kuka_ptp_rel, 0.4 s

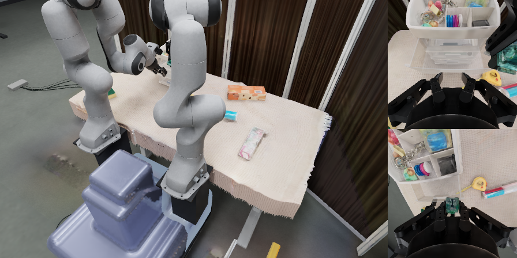R joints 39 6 -4 -119 19 126 -11, 446 114 236, -11 24 -96, -21 -95 -21, 31. L joints -8 -8 -10 -173 -23 201 -36, 422 193 148, 57 -1 -82, -4 -100 -1, 53. Camera -586 -591 875, 64 35 -68, 49 -87 0

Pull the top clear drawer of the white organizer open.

R: PTP_REL {A1 0.68, A2 3.30, A3 0.56, A4 4.13, A5 -1.72, A6 -0.02, A7 -1.00}
R: GRIP(0.0)
L: PTP_REL {A1 0.98, A2 0.10, A3 -0.61, A4 -0.09, A5 1.05, A6 0.14, A7 -0.79}
L: GRIP(53.9)
